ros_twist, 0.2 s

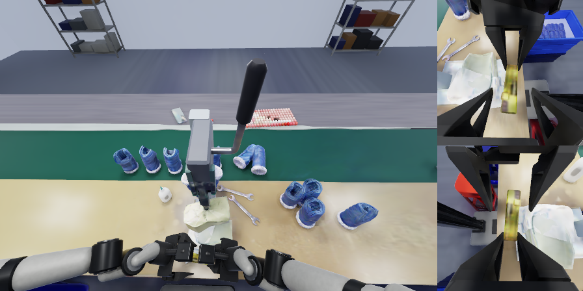R 245 -124 88, 3 67 -75, 100 -3 1, 24. L 247 -63 97, -2 -70 -71, -100 3 0, 71. Camera 172 -161 739, 65 3 -76, 2 -100 -2

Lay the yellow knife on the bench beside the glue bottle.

right_twist: {linear: {x: -0.002, y: 0.002, z: 0.000}, angular: {x: 0.00, y: 0.00, z: 0.00}}
right_gripper: {position: 0.000}
left_twist: {linear: {x: 0.000, y: 0.000, z: 0.000}, angular: {x: 0.00, y: 0.00, z: -0.03}}
left_gripper: {position: 0.031}
